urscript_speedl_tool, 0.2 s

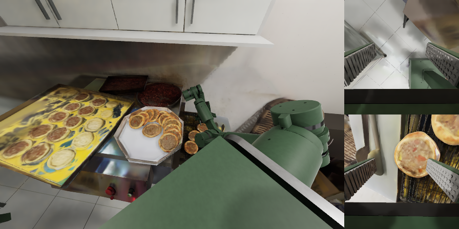R 285 724 616, 33 94 -2, -94 33 7, 85. L -580 524 6, -16 95 26, 81 -2 58, 85. Base. Head -36 45. Camera 792, 0 71 71, 100 0 0

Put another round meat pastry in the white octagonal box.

speedl(in_tool([0.005, 0.038, 0.086, -1.13, 0.01, -0.03]), a=5) # right
rq_move(0) # right
speedl(in_tool([0.000, 0.000, 0.000, 0.00, 0.00, 0.00]), a=5) # left
rq_move(0) # left
set_base([0.000, 0.000, 0.00])
set_head([0.00, 0.00])
